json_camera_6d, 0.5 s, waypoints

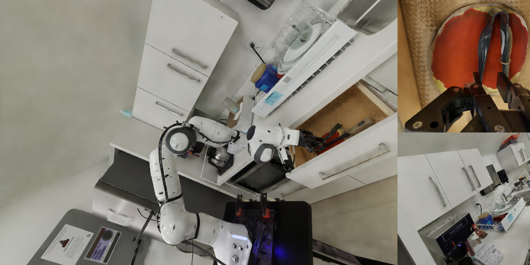R 571 44 744, 99 13 8, 4 -71 70, 27. Camera 544, -89 -42 -16
{"arm": {"position": [0.571, 0.044, 0.744], "rotation": [-0.146, 0.688, 0.711, 0.036, -0.714, 0.699], "gripper": 0.027}}

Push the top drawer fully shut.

{"arm": {"position": [0.480, 0.033, 0.671], "rotation": [-0.382, 0.598, 0.705, -0.072, -0.780, 0.622], "gripper": 0.000}}
